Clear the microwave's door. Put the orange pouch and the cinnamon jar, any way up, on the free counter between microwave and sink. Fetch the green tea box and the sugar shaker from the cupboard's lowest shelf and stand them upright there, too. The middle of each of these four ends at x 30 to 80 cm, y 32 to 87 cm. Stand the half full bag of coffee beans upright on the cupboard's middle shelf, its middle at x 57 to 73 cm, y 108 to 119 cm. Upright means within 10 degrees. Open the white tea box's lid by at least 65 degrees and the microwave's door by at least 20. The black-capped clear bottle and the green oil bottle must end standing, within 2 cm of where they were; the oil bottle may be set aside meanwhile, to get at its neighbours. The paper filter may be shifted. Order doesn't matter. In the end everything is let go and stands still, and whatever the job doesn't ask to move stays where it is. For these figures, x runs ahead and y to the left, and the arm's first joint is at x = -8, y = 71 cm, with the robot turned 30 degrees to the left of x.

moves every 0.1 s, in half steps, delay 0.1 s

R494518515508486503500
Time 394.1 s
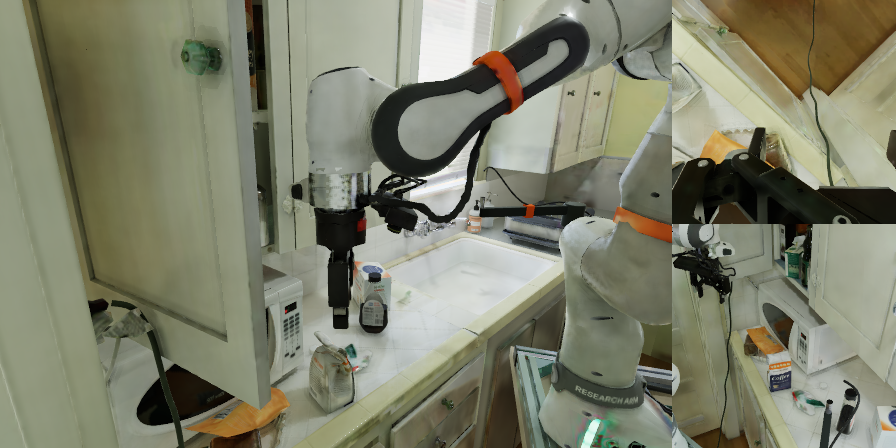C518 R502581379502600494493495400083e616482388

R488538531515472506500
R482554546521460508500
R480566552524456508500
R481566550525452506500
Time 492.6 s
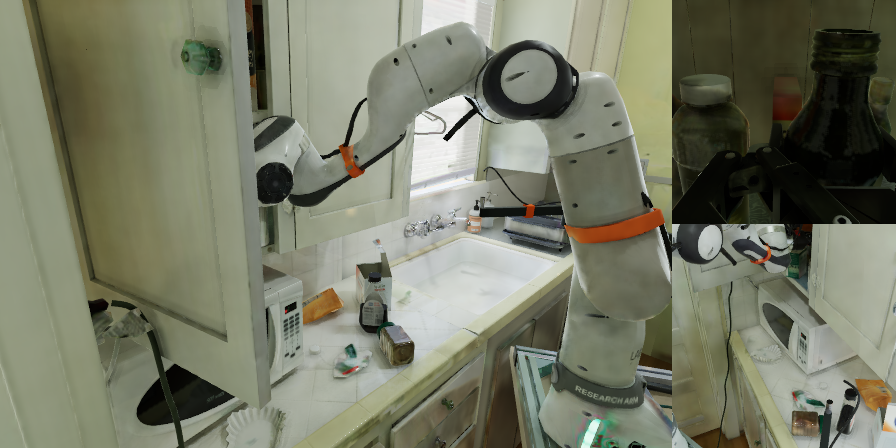C518 R416539468433507574574498567061e569496410

R499500494
hold
hold
hold
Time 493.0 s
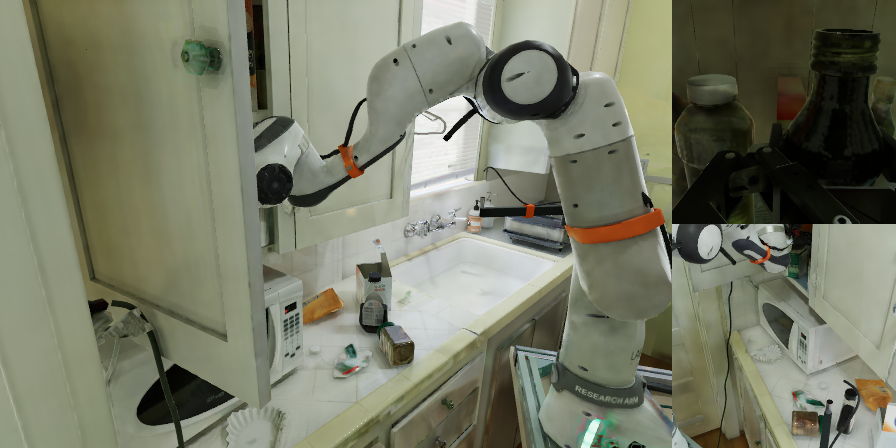C518 R416539467433507574574499568061e568496409

R502500504
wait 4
R500506500
R500512500
R501518498
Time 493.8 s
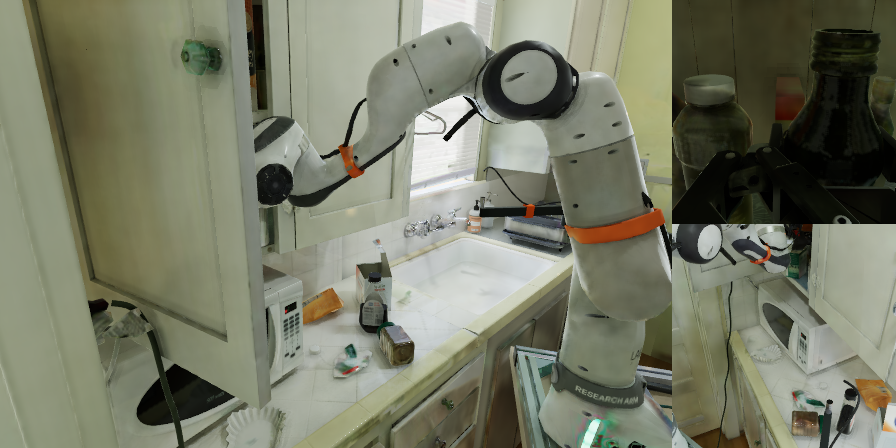C518 R416540468433507574574499567061e568496409

R503516500
R503512500
R504508501
R504506501500502500516
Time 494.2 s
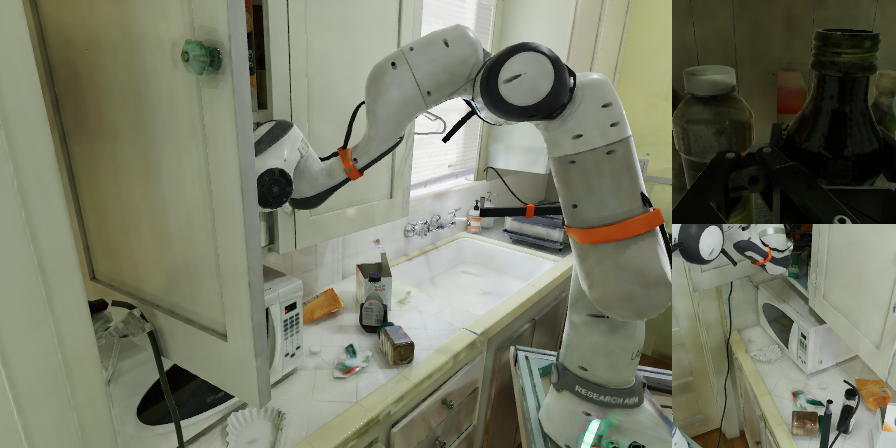C518 R416541468432507573574499568061e568497410

R504506501500502500516
R506506499500502500516
R506512499498502499511
R507520497
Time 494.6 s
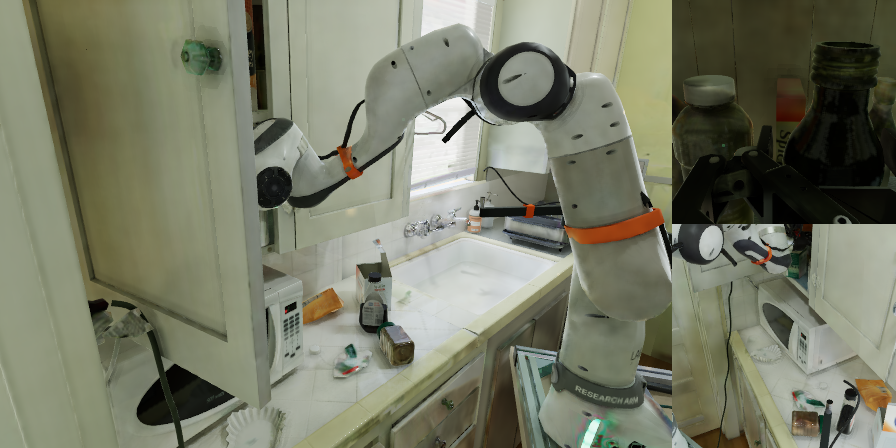C518 R415539468433506574574500567077e568497410

R507520497
R507520497
R507518497
R506512499
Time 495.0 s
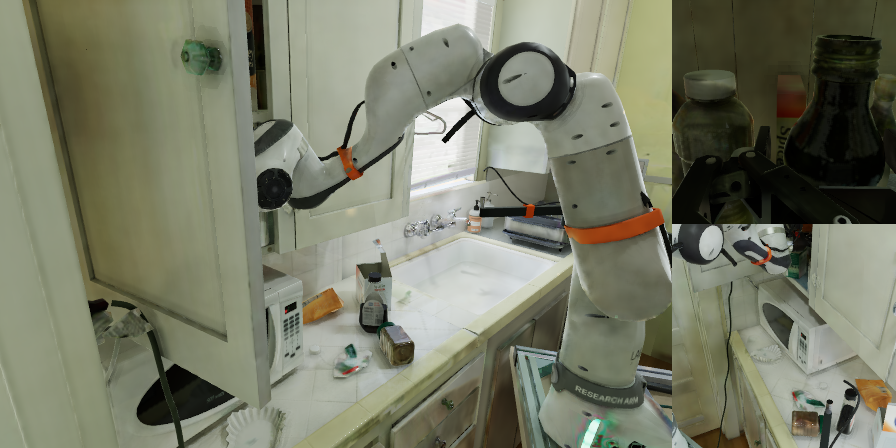C518 R416541468433507574574499567077e568497410

R503506500
hold
hold
hold
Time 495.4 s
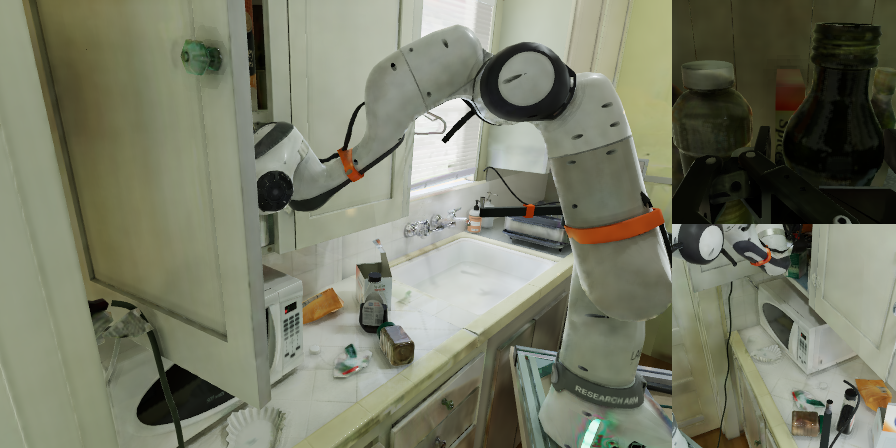C518 R416542468433507574574499567077e568497410

hold
hold
hold
R512494487
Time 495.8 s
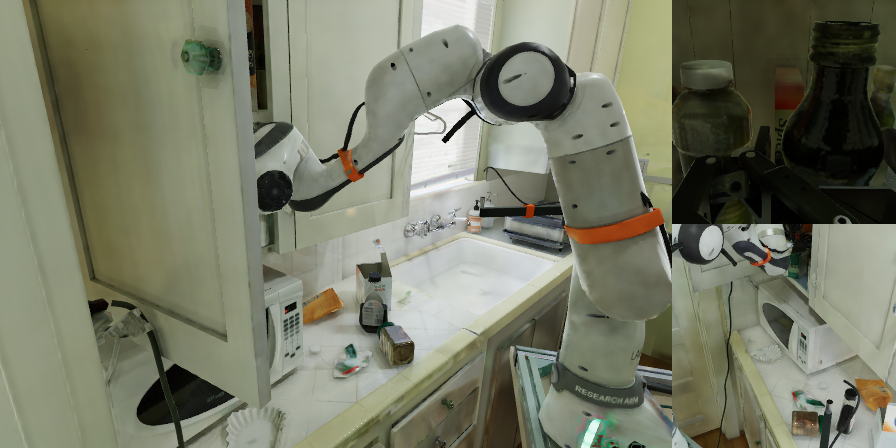C518 R416542467433508574574500567077e568496409

R524492473
R544490453
R562490439
R574490428
R582490424500498500500
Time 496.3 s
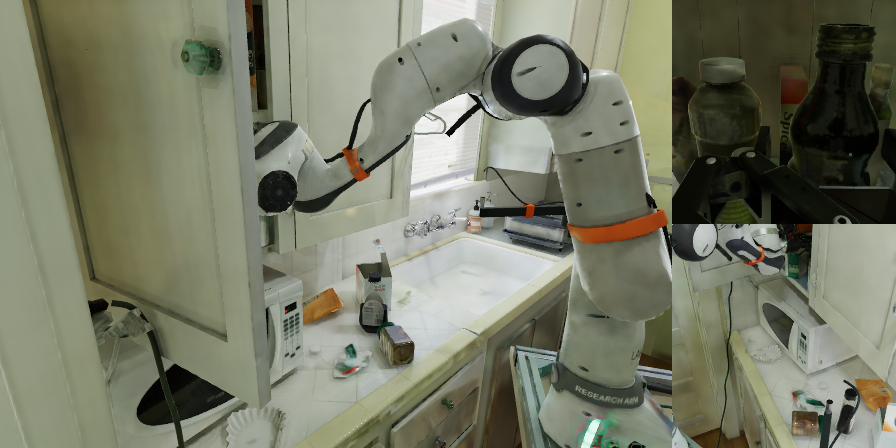C518 R420541460433508574574499567077e572493406

R572492441
R548488458493490490500
R524484470484482481500
R506486472480474473506
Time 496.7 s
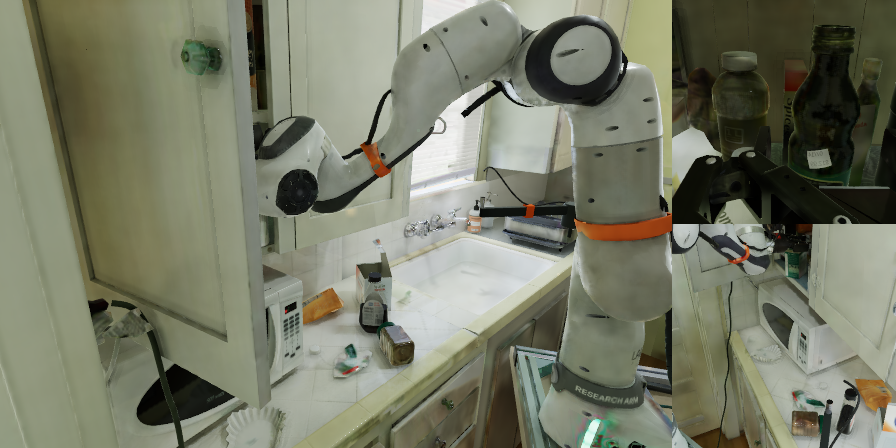C518 R427541451431513571572499570077e579489402

R498486472480468470506
R502498460480464470500
R507510443480462470500
R516526430481462471500
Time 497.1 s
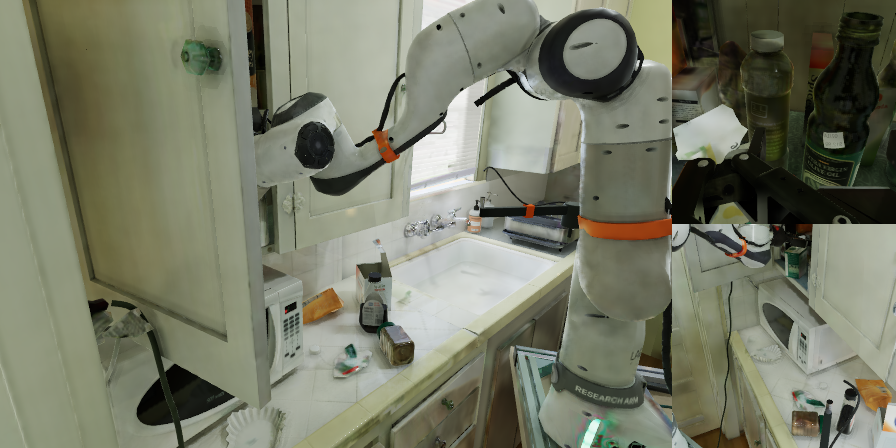C518 R428540446425529560562499578083e583487402

R525536424481464471500
R528534441486472478500
R528546451491472479500
R525556462492470480500
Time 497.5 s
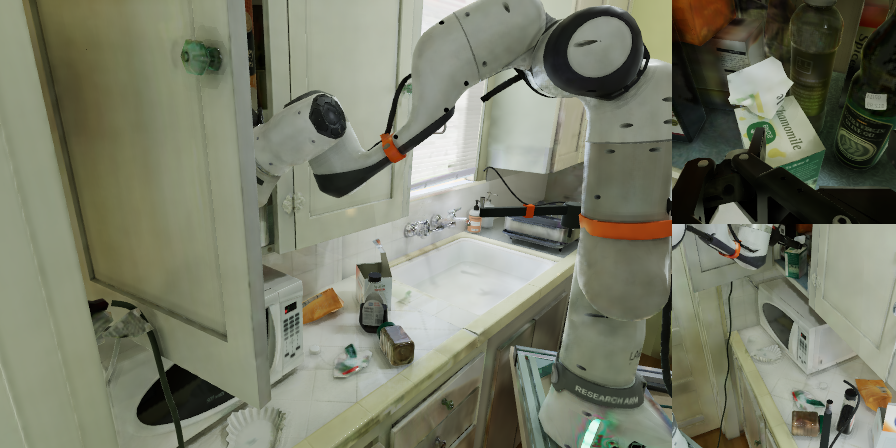C518 R429546434422546542548500588083e585486402

R522556469493472483500
R516556482495474486500
R507550490495478489500
R502546494497480490500
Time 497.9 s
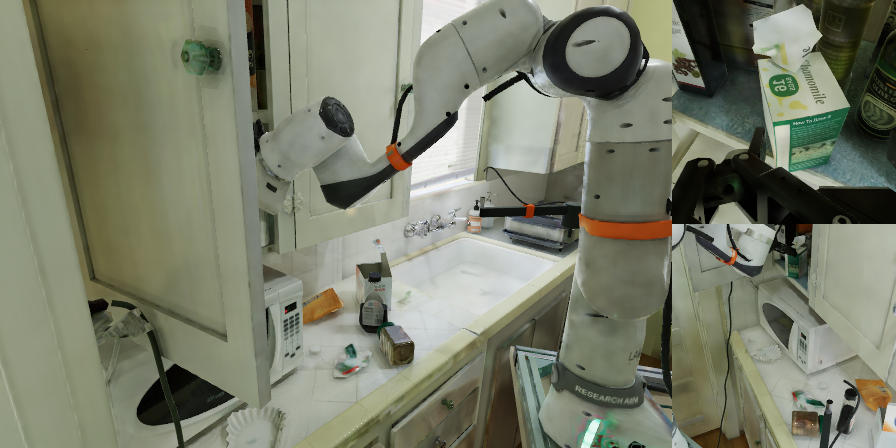C518 R432554430422553533538500592083e585486402

R498540496497482493500
R495532496499484494500
R497526498498486496500
R496522499498486496500
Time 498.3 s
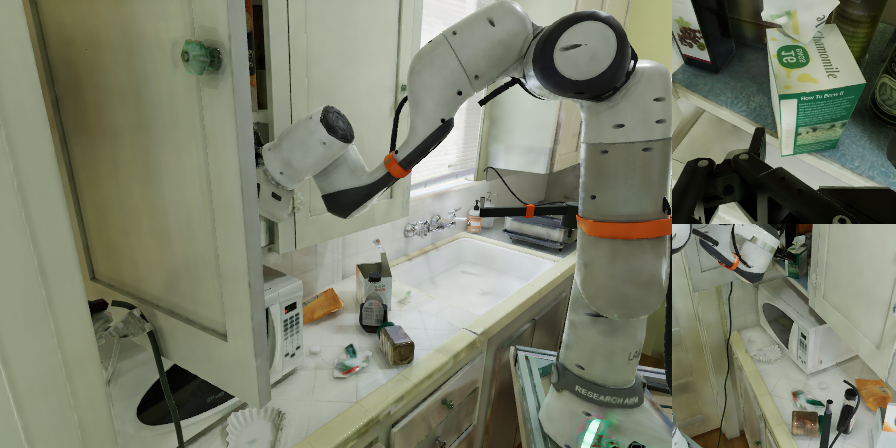C518 R432560429422557527532499595083e583488404

R497520498497488498500
R497520498498488499500
R497518498498488499500
R498512499500490500500
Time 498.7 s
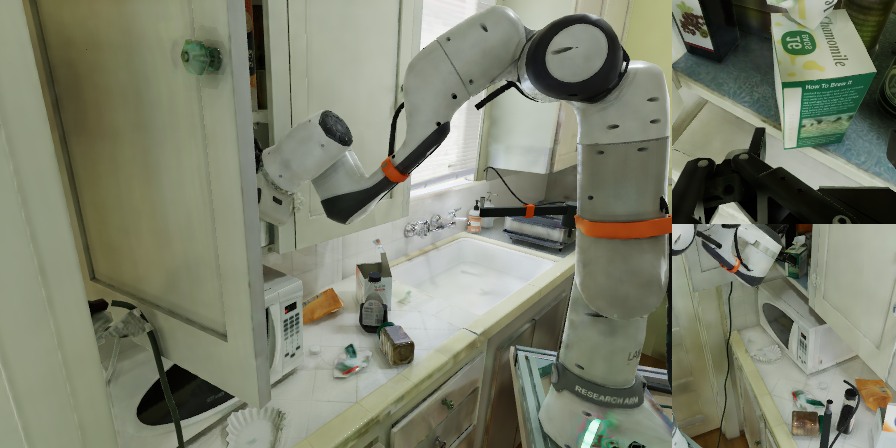C518 R432563429422558524529500596083e582488405

R497506500500492500500
R497500500500492500500
R497498500500492500500
R497498500500492500500
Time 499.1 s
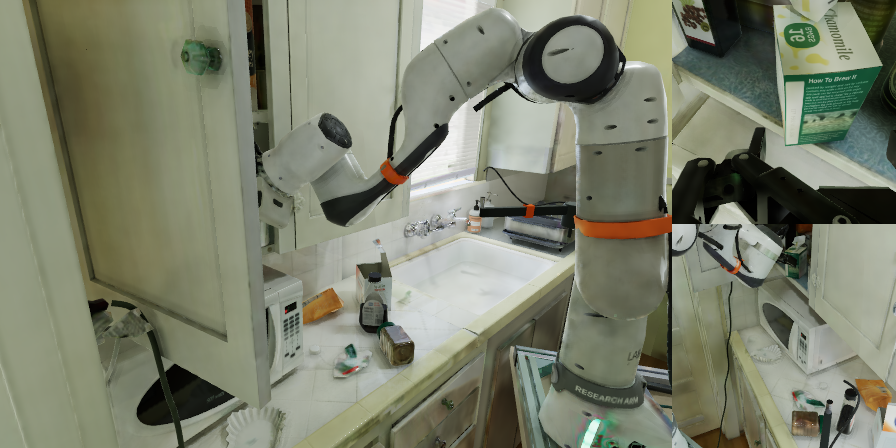C518 R431564429423559523528499596083e582489406

R498500499499494502500
hold
hold
hold
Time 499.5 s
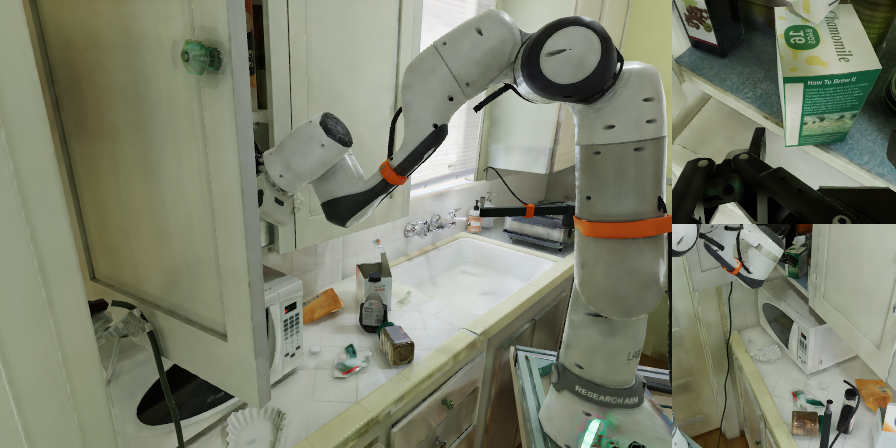C518 R431564429422559521527500596083e581489406

hold
hold
hold
hold
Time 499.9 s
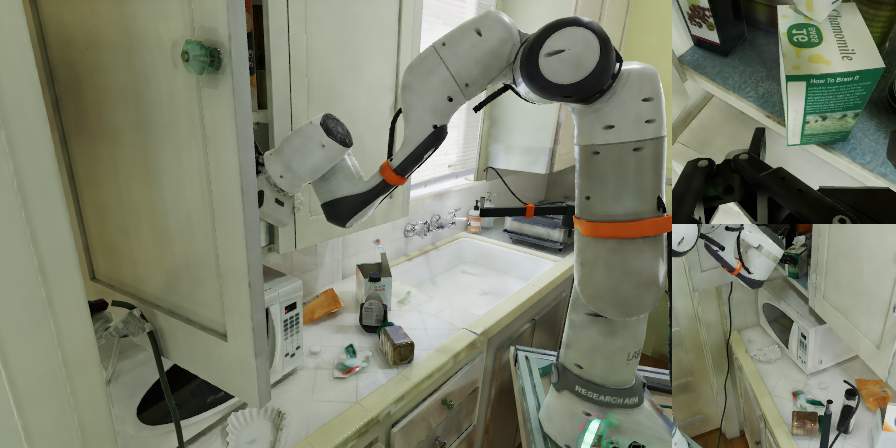C518 R431564429422559521526500597083e581489407

hold
hold
hold
R480500508
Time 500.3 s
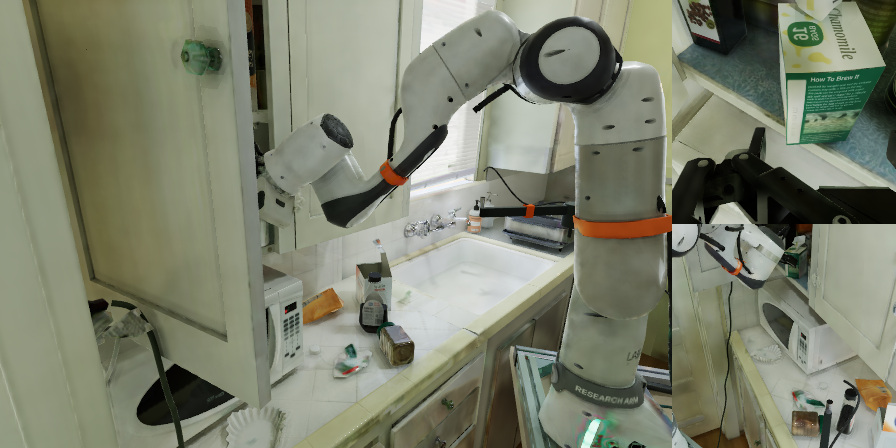C518 R431564429422559521525500597083e581489407

R461504513500500500500
R447506516
R438510517
R438512517
R441512517
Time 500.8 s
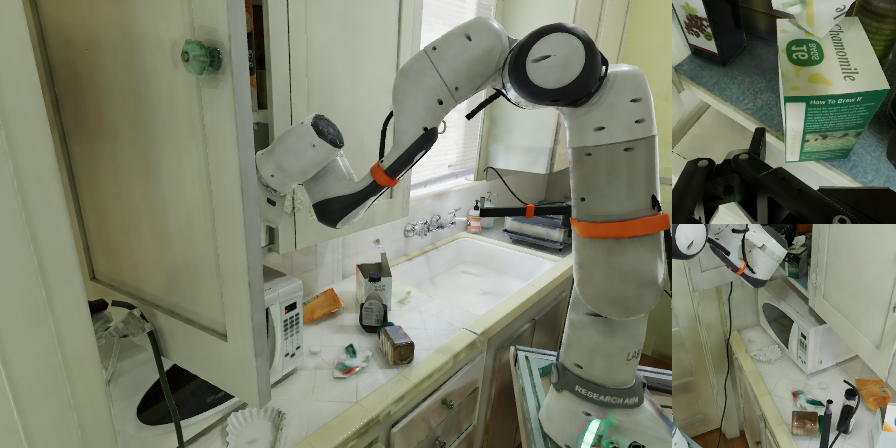C518 R425564431421558520525500597083e577491410

R453510513
R459510512
R465508511
R469508509
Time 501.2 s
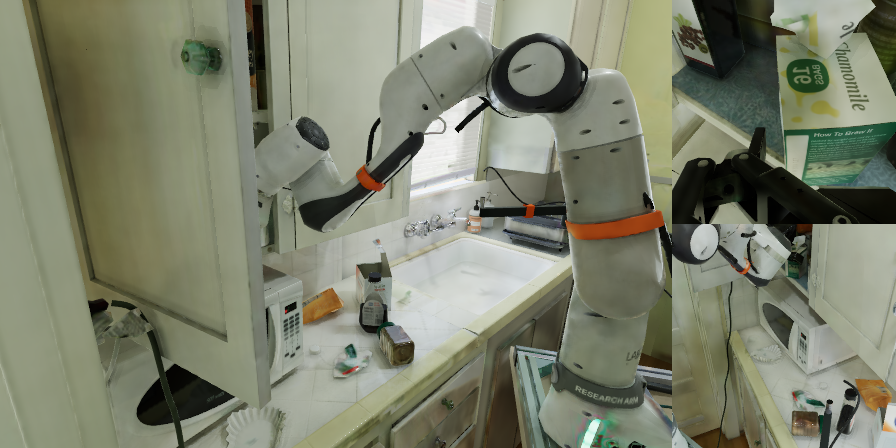C518 R420565432421558520524500597083e573494412

R475508507
R475510507
R475510507
R474510508
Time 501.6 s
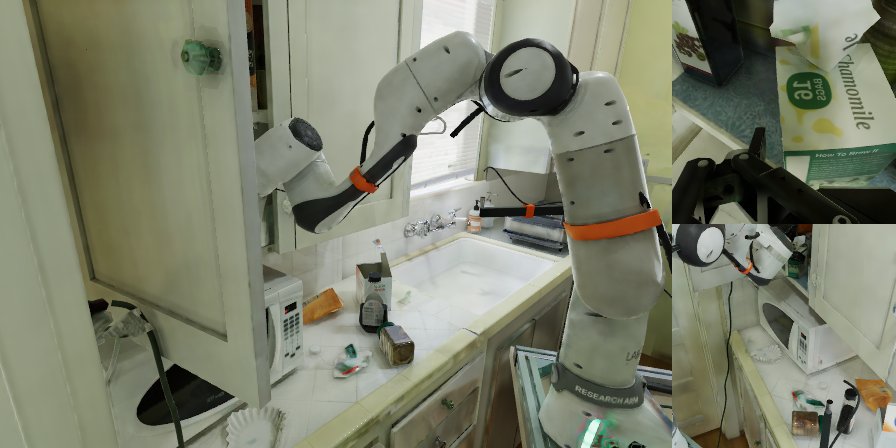C518 R417565433421557520524500597083e571496414

R475510507
R481510506
R486510505
R490510503
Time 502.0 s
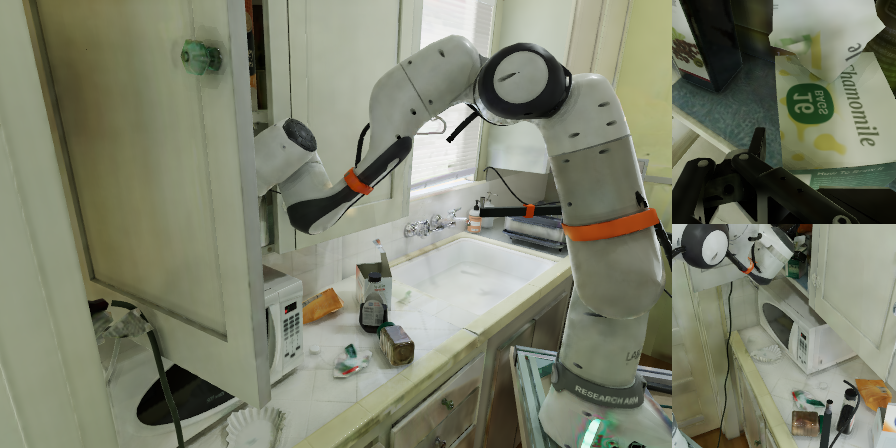C518 R415565433421557520524500597083e570497414

R493508503
R494506501
R496504499
hold
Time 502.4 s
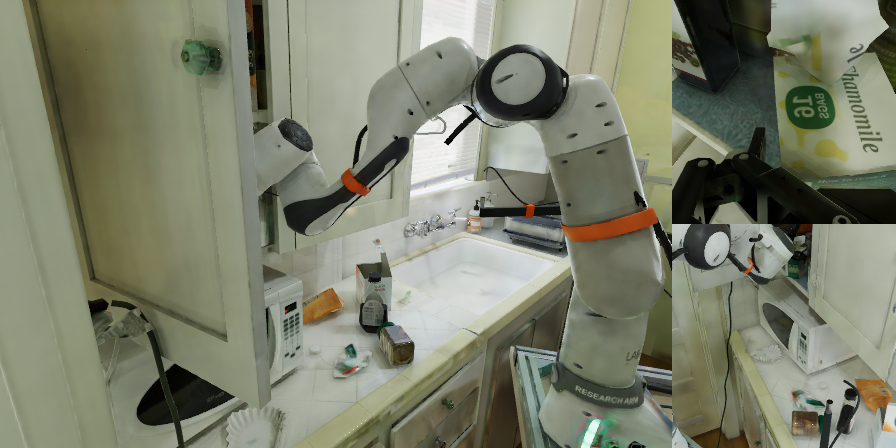C518 R414566434422558521525500597083e569497415

hold
hold
hold
R501500498500500500460
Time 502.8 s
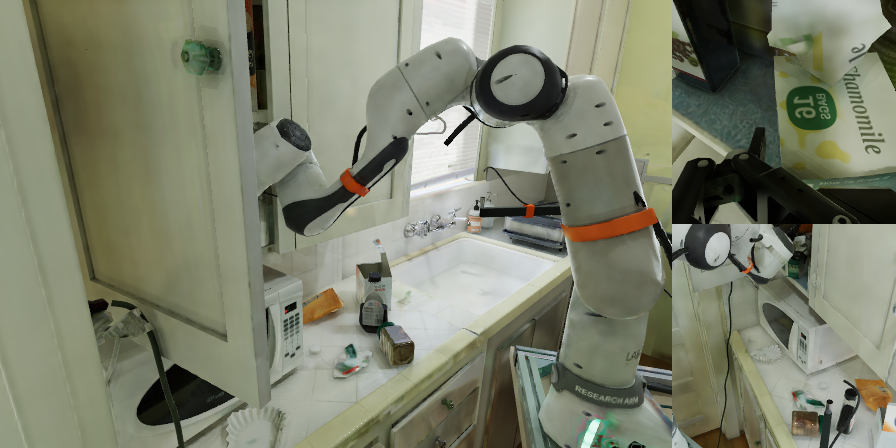C518 R414566434422559521525500597083e569498415

R501500498500500500460
R501500498500500500460
R501500498500500500460
R503502500500500500460
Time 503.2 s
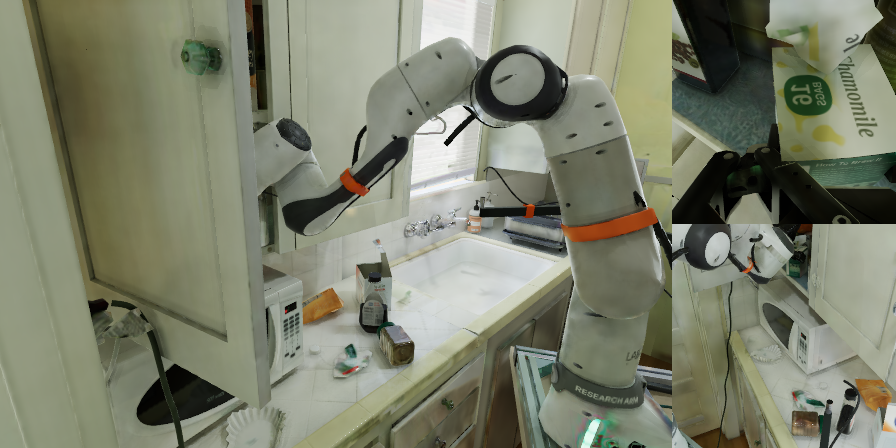C518 R414566434422559521525500597063e569498415

R503502500500500500460
R503502500500500500460
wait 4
R508494499
R514486498
R519478494
R525470493
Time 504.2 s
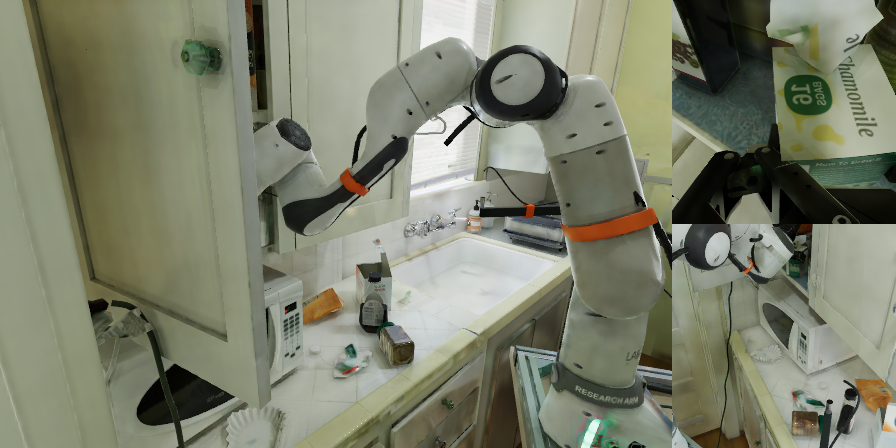C518 R414566434422559521525500597062e569497415

R525472493
R524476498
R520482502
R518486503
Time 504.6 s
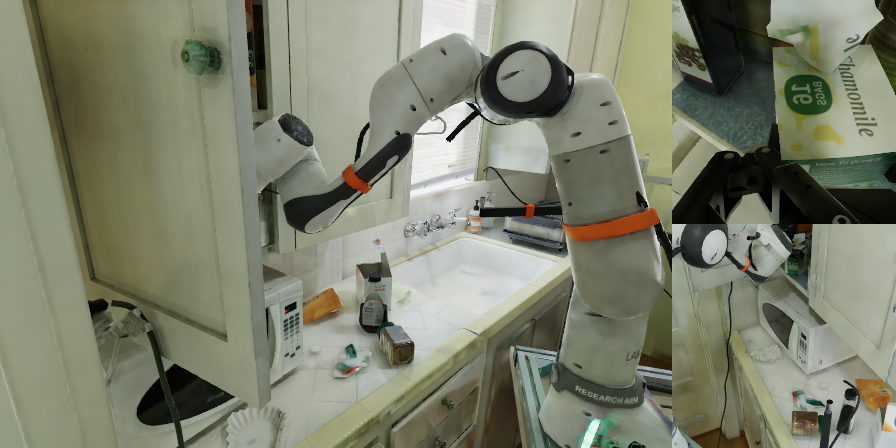C518 R415564433422558521525500597062e570496414

R515488503
R513488502
R513488502
R510492500
